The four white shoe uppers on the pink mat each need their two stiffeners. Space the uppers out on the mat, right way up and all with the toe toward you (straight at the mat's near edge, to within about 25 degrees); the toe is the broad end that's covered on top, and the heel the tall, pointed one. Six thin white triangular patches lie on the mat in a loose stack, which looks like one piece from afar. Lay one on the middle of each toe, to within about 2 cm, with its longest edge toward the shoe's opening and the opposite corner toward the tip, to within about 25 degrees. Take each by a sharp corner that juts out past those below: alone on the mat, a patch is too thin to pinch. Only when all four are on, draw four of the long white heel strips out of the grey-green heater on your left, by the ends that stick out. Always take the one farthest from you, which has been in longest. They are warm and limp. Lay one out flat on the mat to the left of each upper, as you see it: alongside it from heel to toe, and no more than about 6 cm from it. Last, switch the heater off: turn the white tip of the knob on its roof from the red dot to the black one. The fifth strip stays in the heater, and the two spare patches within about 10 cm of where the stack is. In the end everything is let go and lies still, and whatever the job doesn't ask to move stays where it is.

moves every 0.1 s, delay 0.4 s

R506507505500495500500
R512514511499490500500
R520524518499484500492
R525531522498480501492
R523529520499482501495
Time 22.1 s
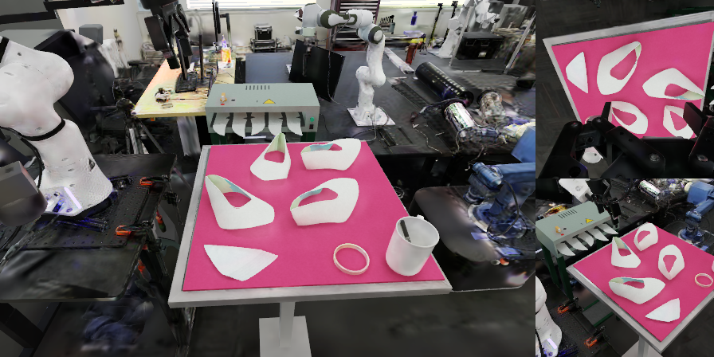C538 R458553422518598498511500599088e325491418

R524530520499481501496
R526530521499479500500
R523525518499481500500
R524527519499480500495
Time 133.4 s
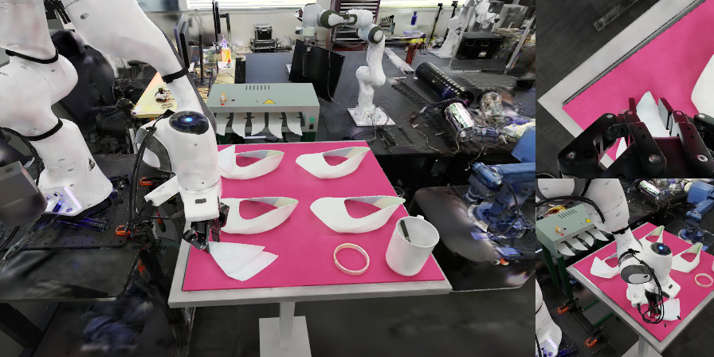C538 R468644370498600500557501582033e405491408

R496499503
R498503502
R500502500
R502501499
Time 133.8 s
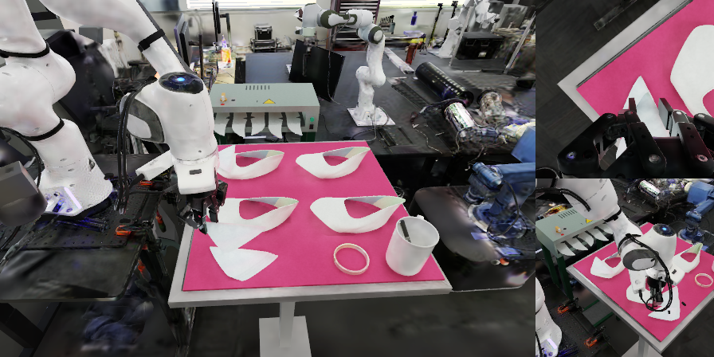C538 R468629371500600501557499582033e392485409

R502500498
R502500498
R502500498
R503500498
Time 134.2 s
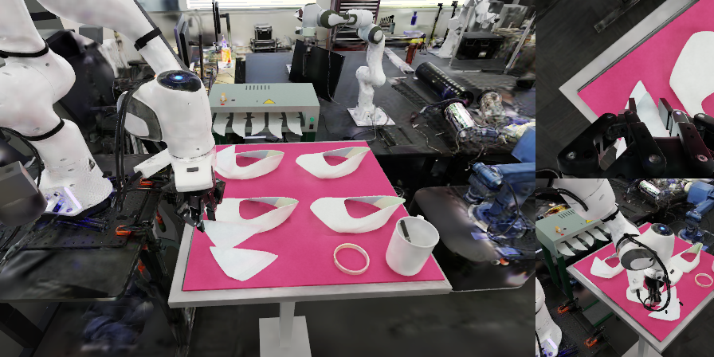C538 R467630372498600501558500582033e391485409

R502501499
hold
hold
hold
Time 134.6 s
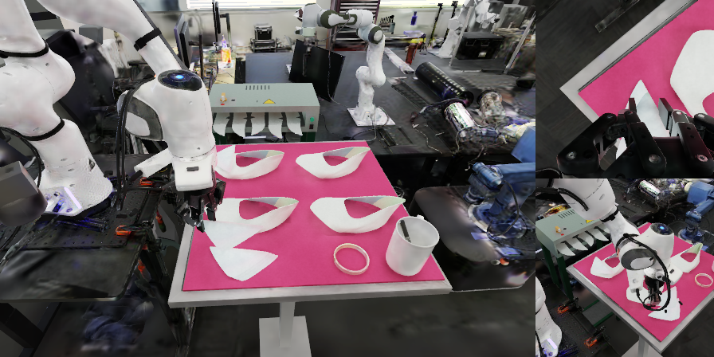C538 R467630372499600500558501581033e391485409

hold
hold
R511501505501505500490
R521500510501510500490
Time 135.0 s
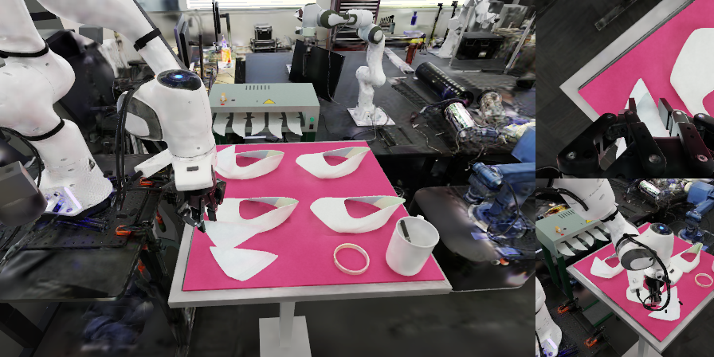C538 R468630371499600500558501581033e391485409

R534500517501516500490
R545501521501519500490
R544503521501518501490
R545504522502519502490
R545505522502521503490
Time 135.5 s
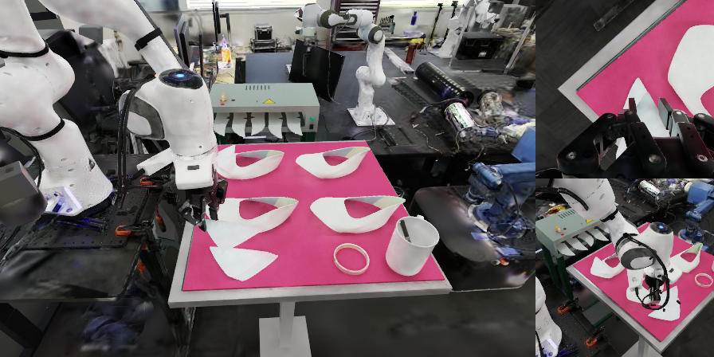C538 R470629373500600499564500577033e393485410

R541504520503519503490
R543503521503520503490
R544503522503521503490
R541503521503519503490
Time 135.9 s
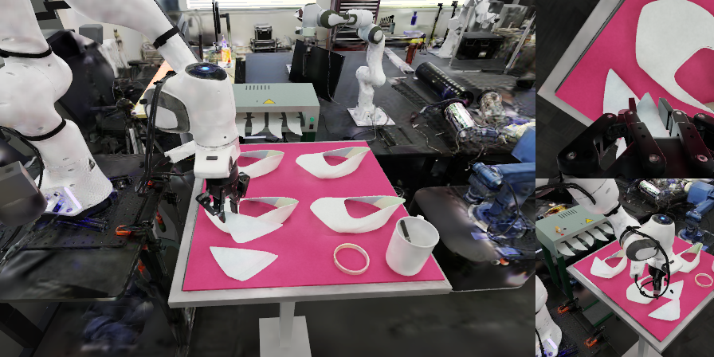C538 R483629379502600498577499564033e399487413

R543504523503519503490
R544504525503520503490
R541504523503519503490
R543504525503520503490
